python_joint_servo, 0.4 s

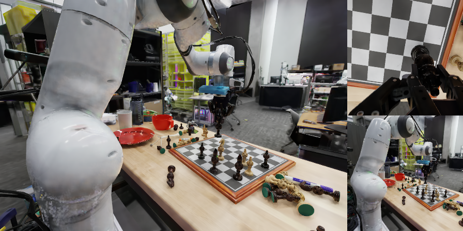R joints 0 19 11 -99 -3 119 12, 636 117 139, -2 0 -100, 0 100 0, 28. Camera -32 -309 361, 63 73 -25, 75 -66 -1
arm.servo_j([0.005, 0.333, 0.192, -1.726, -0.050, 2.071, 0.207])
arm.gripper.move(0.028)

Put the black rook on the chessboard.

arm.servo_j([-0.004, 0.320, 0.185, -1.744, -0.050, 2.085, 0.191])
arm.gripper.move(0.001)
